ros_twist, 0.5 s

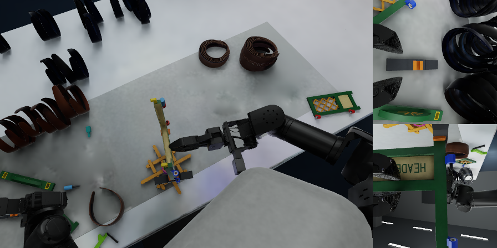R 369 -31 170, 26 97 0, 0 0 100, 20. L 423 514 42, 25 67 -70, 94 -35 0, 44. Camera 165 21 872, 34 -17 -93, -44 -90 0

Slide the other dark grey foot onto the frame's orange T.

right_twist: {linear: {x: 0.000, y: 0.000, z: 0.000}, angular: {x: 0.00, y: 0.00, z: 0.00}}
right_gripper: {position: 0.000}
left_twist: {linear: {x: 0.003, y: 0.008, z: -0.010}, angular: {x: 0.00, y: 0.00, z: 0.00}}
left_gripper: {position: 0.044}
